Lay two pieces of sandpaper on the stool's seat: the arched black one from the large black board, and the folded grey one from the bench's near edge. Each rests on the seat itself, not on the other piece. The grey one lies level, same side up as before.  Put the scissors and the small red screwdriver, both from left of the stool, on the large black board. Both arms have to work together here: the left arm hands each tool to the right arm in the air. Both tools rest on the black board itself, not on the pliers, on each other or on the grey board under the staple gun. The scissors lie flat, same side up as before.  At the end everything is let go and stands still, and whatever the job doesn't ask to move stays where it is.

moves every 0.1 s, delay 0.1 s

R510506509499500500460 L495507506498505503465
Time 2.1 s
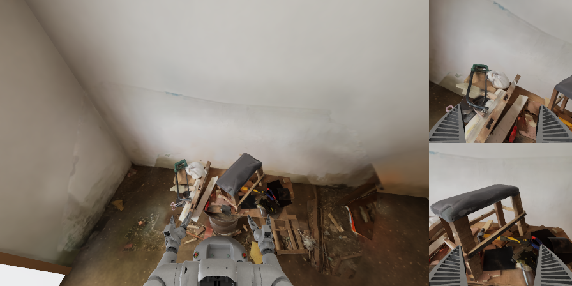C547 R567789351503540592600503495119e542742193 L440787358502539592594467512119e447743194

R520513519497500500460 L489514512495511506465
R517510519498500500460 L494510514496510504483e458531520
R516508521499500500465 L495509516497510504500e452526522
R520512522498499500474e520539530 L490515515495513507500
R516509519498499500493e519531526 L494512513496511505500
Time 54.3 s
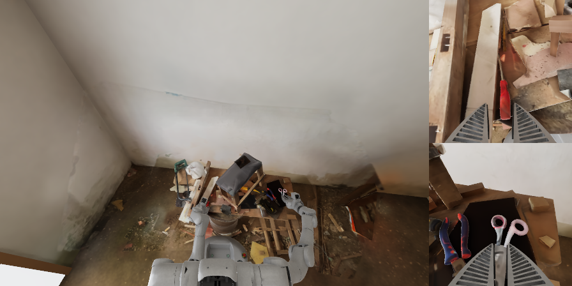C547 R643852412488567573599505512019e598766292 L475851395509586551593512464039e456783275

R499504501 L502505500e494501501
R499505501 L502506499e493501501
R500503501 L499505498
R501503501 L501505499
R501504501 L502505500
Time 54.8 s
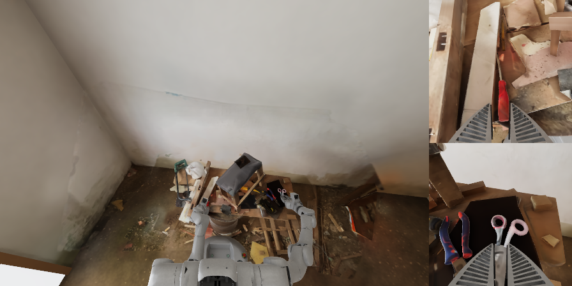C547 R641854413487567573599506512019e597766293 L476853396509585551593512464027e455783275

R500505502 L502505501500499499500
R500503502 L502504501
R501503502 L503504500e494501501
R501504501 L502505499e492501502
R501505502 L498506499
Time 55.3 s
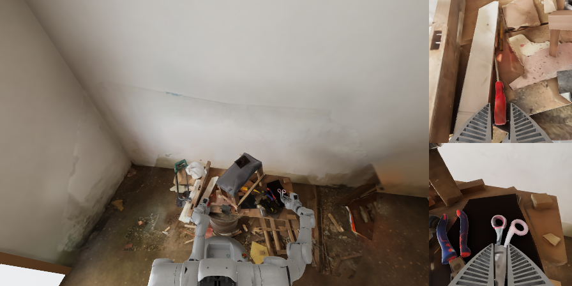C547 R642856413488567573599505512019e596766295 L478855396510585552593511465027e455783275

R500503501 L500505499
R500501502e499501499 L502504500
L502504501
R500500500500500500490 L500500500
R500500500 L500500500
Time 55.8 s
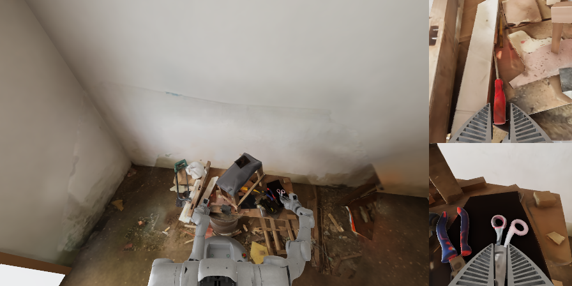C547 R640858414487567573599506512019e596765297 L478857396509585551593511465027e455783275

hold
hold
hold
L500501500
L501502500
L501503500
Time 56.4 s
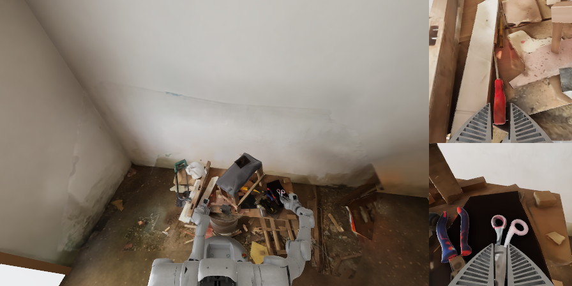C547 R640858414487567573599506512019e596765297 L478858396509585551593511465027e455784275

L501503500
L501503500e494501502
L502503500e492501503
L499504499
L499504498
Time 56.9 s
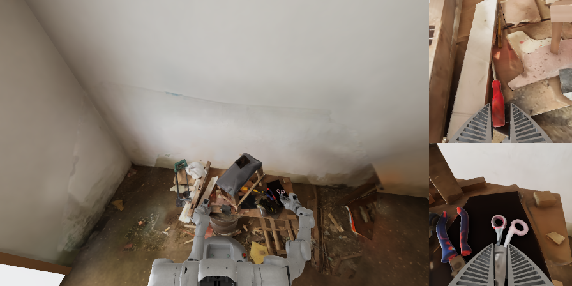C547 R640858413487567573599506512019e596765297 L479859397509585552593511465027e453784276

L501504499499501501500
L502503499
L501502500
L500503499
L500503500
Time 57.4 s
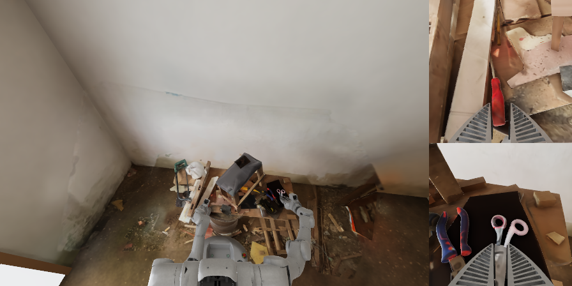C547 R640858414487567573599506512019e596765297 L479860396509586551593512464027e453784276

L500504500
L500504499
L501503499e493501501
L500500500
L500500500
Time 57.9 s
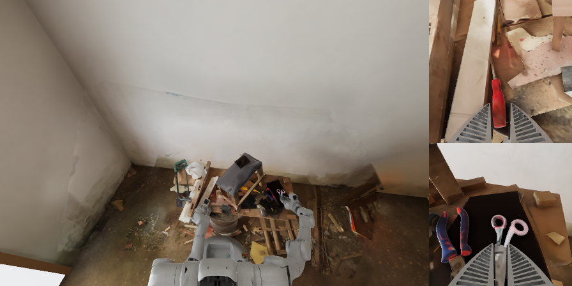C547 R640858414487567573599506512019e596765297 L479861397509585551593512464027e453784276

hold
hold
hold
hold
hold
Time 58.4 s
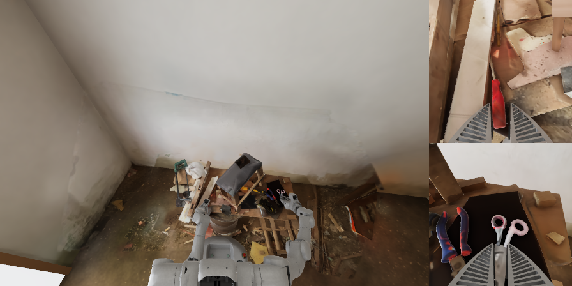C547 R640858414487567573599506512019e596765297 L479861397509586551593512464027e453784277

hold
hold
hold
R500500500500500500522 L500500500501500500473
R500500500500500500522 L500500500501500500472
R500500500500500500519 L500500500500500500481
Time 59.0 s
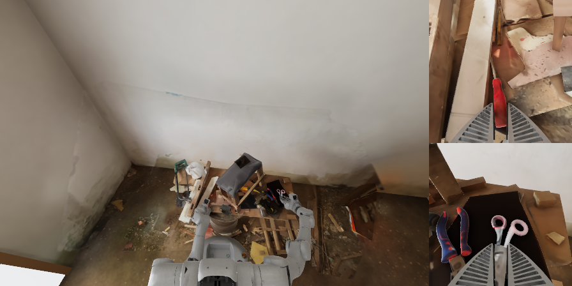C547 R640858414487567573599506512028e596765297 L478861397509586551593512464020e453784276

L501500501500500500481
L501500500500500500481
hold
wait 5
R498487493500500500512 L499500494500502500490
R496474486500500500512 L498499489500505500490
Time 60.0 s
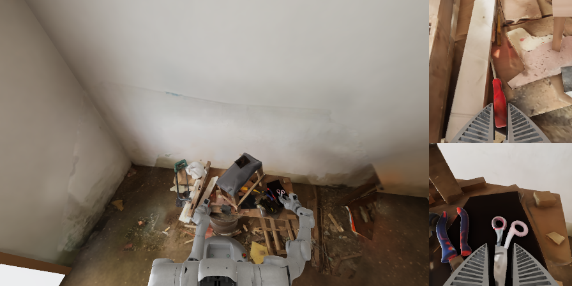C547 R640856414487567573599506512041e596765295 L479860397509585551592512464020e453784276

R498481478498500499507 L497500488500505500490
R491487473499496497500 L495499489500505501490
R486484473500492496500 L497497488500506500490
R487490475500492497500 L496497489500505500490
R484491476500491497500 L496491488501506501490
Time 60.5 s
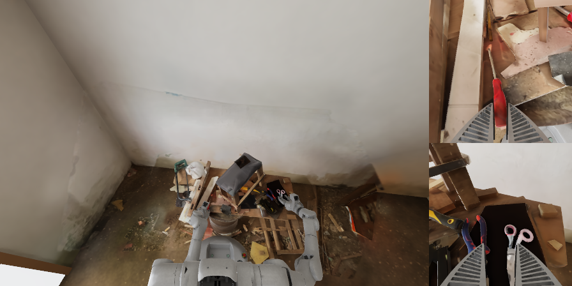C547 R635844406484566574598503519049e603767276 L478860391514586550589511456020e447785272

R478489475501490496500 L498485485501507501490
R480491477501491497500 L496486486500505501490
R479494477501491497500 L496483482499506500490
R479491478501490497500 L499476478499509500490
R478491477501490497500 L497474477500510501490e479498490
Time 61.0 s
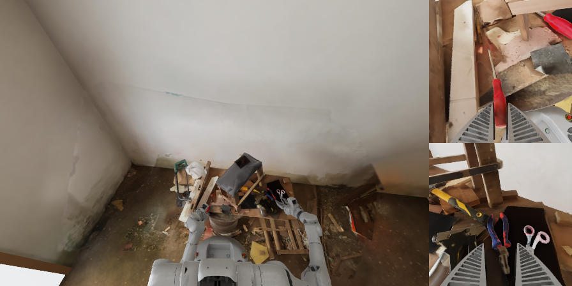C547 R625838397475565572594497535049e607765263 L479851383520585548583511445020e438785268

R477490476502490496500 L499477480502511502490e483498484
R475490474502489496500 L506480483504514501490
R479494476501491496500 L506485486504512501490
R479493477501491496500 L507486486504512502490
R476491476501490497500 L509485486504514502490
